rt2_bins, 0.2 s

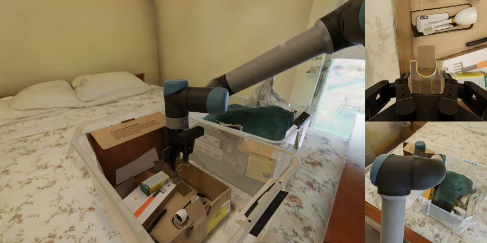R 588 427 44, -4 1 -100, 3 100 1, 46. Camera 190 766 453, 68 -61 -41, -67 -74 -2

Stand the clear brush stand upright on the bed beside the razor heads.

0 128 128 138 128 128 128 238
